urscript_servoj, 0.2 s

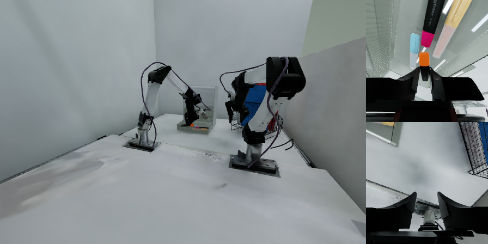R joints 22 58 47 -51 1 1, 194 -210 153, 42 19 -89, 42 -91 0, 59. L joints -29 109 69 -34 -6 29, 326 129 46, 28 -7 -96, -85 -47 -21, 25. Camera -700 -224 399, 89 34 -29, 36 -93 0
servoj([0.3923, 1.0082, 0.8179, -0.8897, 0.0127, 0.0223]) # right
rq_move(87) # right
servoj([-0.5060, 1.8947, 1.2070, -0.6014, -0.1041, 0.5147]) # left
rq_move(185) # left

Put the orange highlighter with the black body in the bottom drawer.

rq_move(86) # right
servoj([-0.5059, 1.9004, 1.1605, -0.5318, -0.0916, 0.5163]) # left
rq_move(255) # left
